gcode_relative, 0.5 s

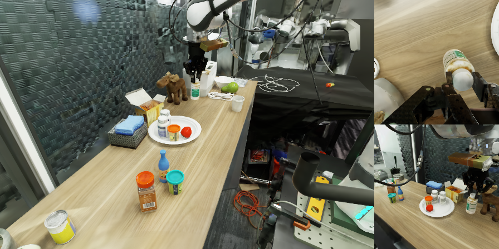R 661 -203 168, 2 -2 -100, 24 97 -1, 27. Camera 246 588 470, 43 -74 -52, -86 -50 0

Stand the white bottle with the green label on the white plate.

G91 G1 X4.3 Y67.4 Z11.9 A0.0 B0.0 C15.8 S0.1
